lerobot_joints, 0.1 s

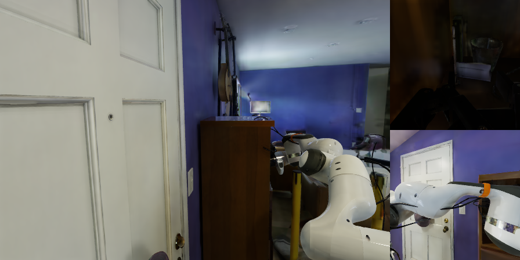R joints -89 57 27 -56 55 93 75, 637 449 -280, -41 89 -19, 91 41 -4, 55. Camera -619 115 106, 87 47 -13, 47 -88 -3
{"j1.pos": -88.7, "j2.pos": 56.7, "j3.pos": 27.5, "j4.pos": -55.8, "j5.pos": 55.4, "j6.pos": 93.4, "j7.pos": 75.1, "grip.pos": 63}

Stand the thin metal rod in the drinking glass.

{"j1.pos": -86.2, "j2.pos": 59.5, "j3.pos": 28.5, "j4.pos": -49.7, "j5.pos": 55.3, "j6.pos": 89.9, "j7.pos": 78.7, "grip.pos": 63}
